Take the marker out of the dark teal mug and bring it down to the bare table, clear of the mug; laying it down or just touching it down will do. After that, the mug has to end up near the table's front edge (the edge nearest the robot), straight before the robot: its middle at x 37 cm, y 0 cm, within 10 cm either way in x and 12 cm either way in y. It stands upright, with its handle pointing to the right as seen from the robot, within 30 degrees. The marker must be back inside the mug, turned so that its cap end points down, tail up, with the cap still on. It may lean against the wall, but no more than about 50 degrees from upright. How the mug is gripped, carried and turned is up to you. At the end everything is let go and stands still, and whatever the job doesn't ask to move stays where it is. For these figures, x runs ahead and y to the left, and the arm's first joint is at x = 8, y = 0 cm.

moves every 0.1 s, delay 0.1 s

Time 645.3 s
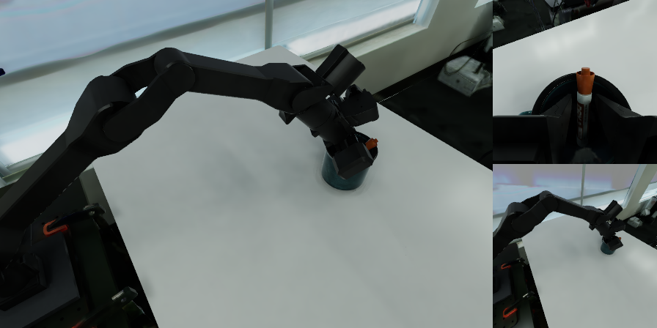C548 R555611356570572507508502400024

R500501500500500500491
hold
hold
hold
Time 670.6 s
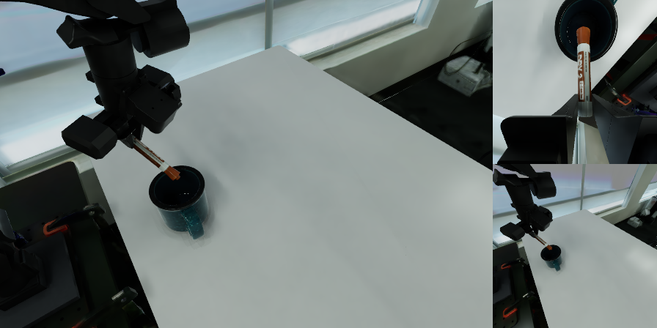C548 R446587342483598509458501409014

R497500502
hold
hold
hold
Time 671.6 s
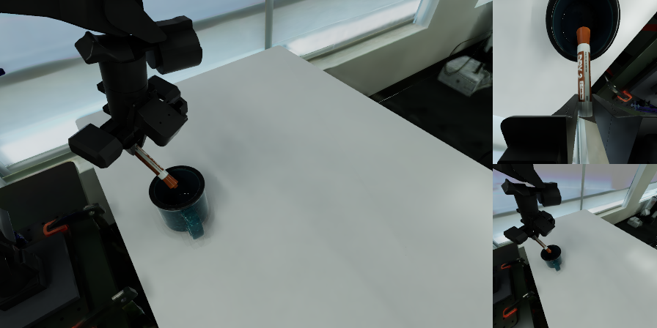C548 R447592341473596512456499410014

R518527491506499512500
R515523493505500510500
R512518494504500508500
R507511497502500505500
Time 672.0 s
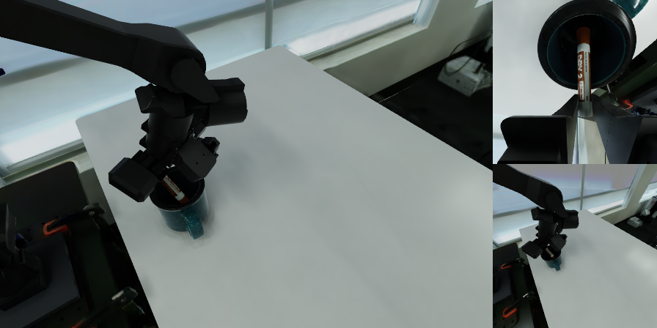C548 R454603337458589519457499410014

R504506499
R502503500
R500501500
hold
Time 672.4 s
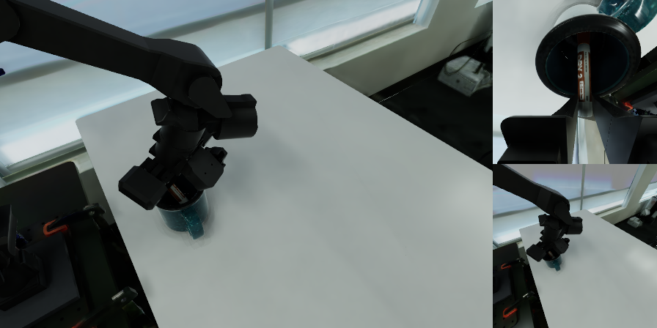C548 R455604337457588520457499410014

hold
hold
R500500500501500500518
R500500500501500500518
R500500500500500500511
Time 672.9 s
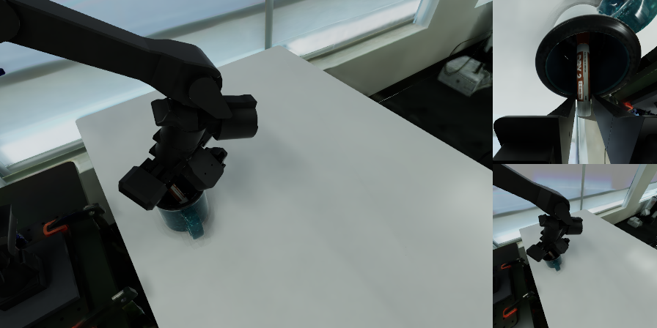C548 R455605337457588520457499410027

hold
hold
hold
hold
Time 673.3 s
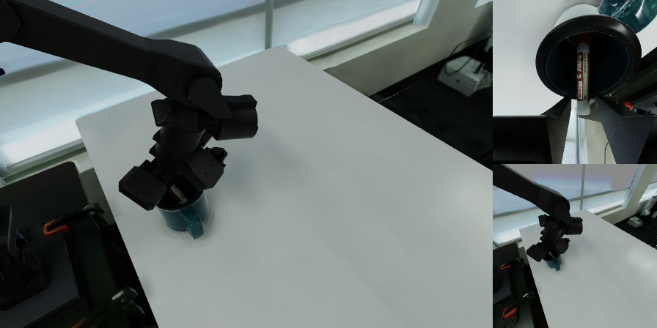C548 R455605337457588520457500410030

hold
R502496499
R504491498
R508479496500500500508
R510469494500499500508
R511460495503500494519
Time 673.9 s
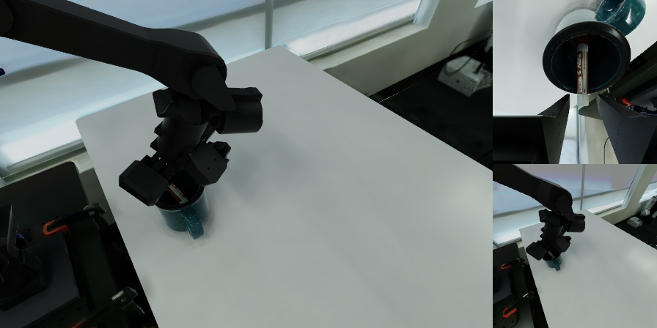C548 R457599336457588520457500410036

R509457496505500489515
R506466497504500489514
R505477499504500490505
R501490499502500495500
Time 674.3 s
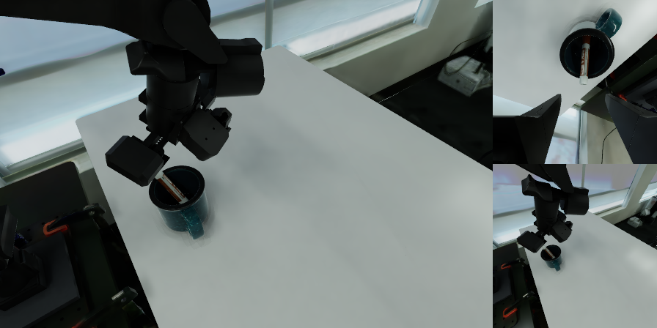C548 R461583334468591525458510410061

R500497500
hold
hold
hold
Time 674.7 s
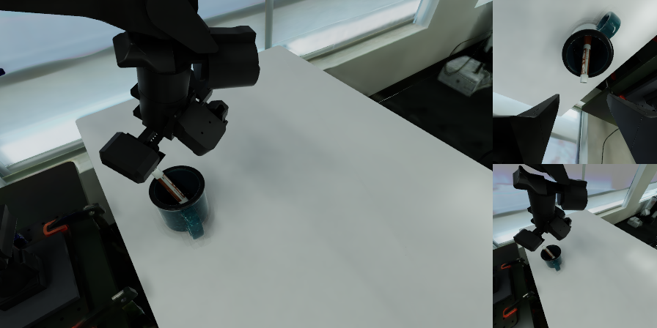C548 R461582334470592526458512410061

hold
hold
hold
hold
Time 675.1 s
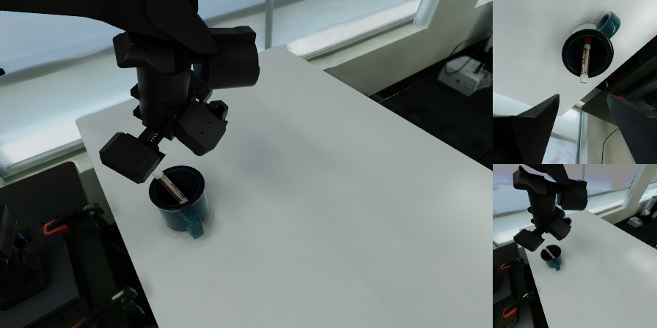C548 R461583334470592526458512410061

hold
hold
hold
hold
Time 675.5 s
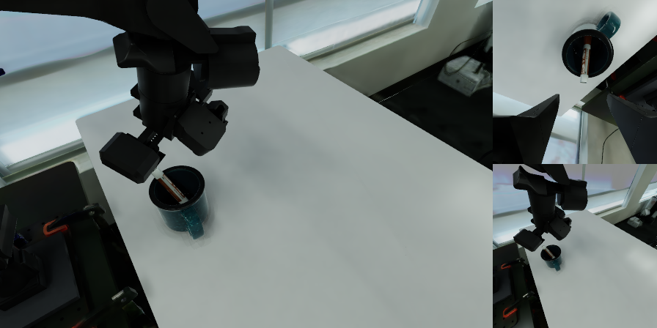C548 R461583334470592526458512410061

hold
hold
hold
hold
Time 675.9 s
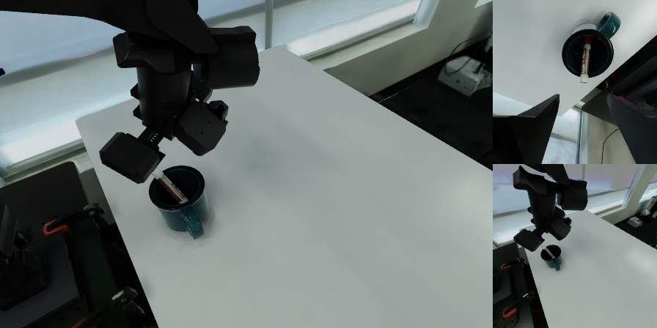C548 R461583334470592526458512410061

done
